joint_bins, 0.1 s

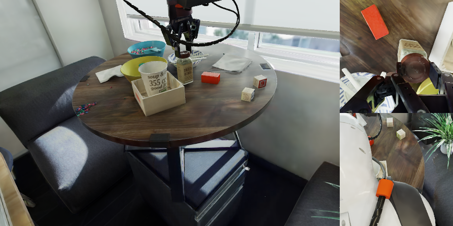R joints 5 37 -20 -72 11 108 -97, 718 -116 116, -2 -2 -100, -99 14 2, 44. Camera 234 -586 366, 51 62 -59, 71 -70 -11

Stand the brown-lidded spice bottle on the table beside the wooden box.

127 128 129 128 127 128 128 10
